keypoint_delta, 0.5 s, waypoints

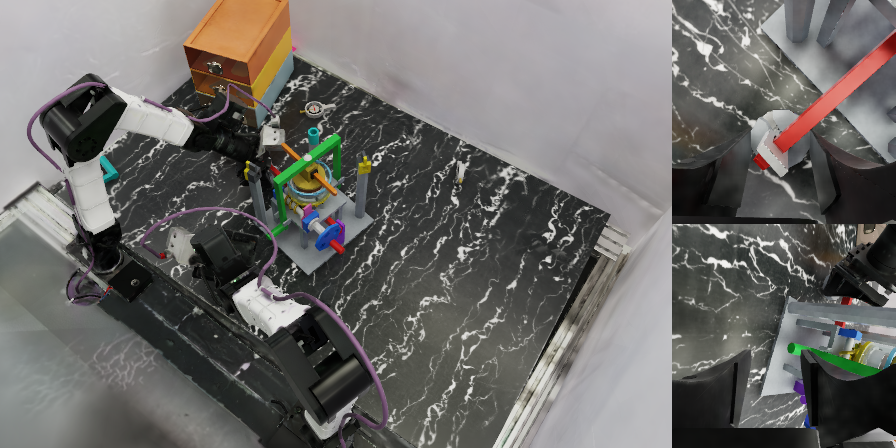R -186 989 555, -28 61 74, 32 -67 67, 50. L -146 1069 800, 75 66 3, 2 3 -100, 54. Camera 1105, 1 85 53, 100 -1 0

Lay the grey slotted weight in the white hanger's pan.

R500500500499503497502497503 L501506502496503542497506460
